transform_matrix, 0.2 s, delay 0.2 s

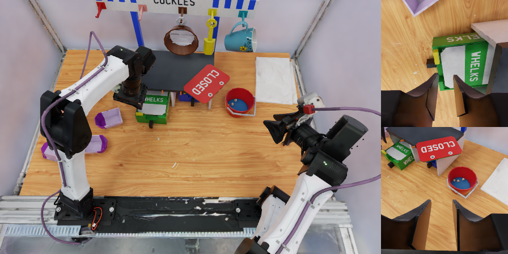R 221 -289 261, 82 53 -21, 54 -84 0, 33. L 362 142 117, 11 25 -96, 98 -17 7, 25. Camera -112 -39 855, 46 -1 -89, 0 -100 2
right matrix: 0.176 0.539 0.824 0.221 0.113 -0.842 0.527 -0.289 0.978 0.000 -0.209 0.261; gripper: 0.033
left matrix: 0.145 0.984 0.107 0.362 0.953 -0.168 0.253 0.142 0.267 0.065 -0.962 0.117; gripper: 0.025

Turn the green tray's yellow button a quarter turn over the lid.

right matrix: 0.176 0.541 0.823 0.221 0.112 -0.841 0.529 -0.289 0.978 -0.001 -0.209 0.261; gripper: 0.034
left matrix: 0.157 0.986 0.050 0.355 0.954 -0.165 0.251 0.146 0.256 0.009 -0.967 0.101; gripper: 0.026
